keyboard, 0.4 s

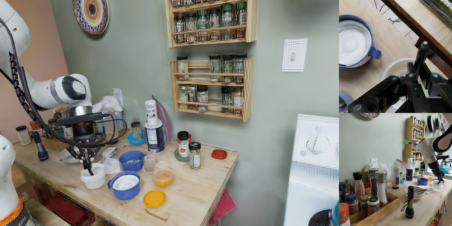R -337 415 630, 11 86 -49, -97 0 -23, 11. Camera 516, -3 35 94, 100 8 0

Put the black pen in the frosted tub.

> a1 f2 x10
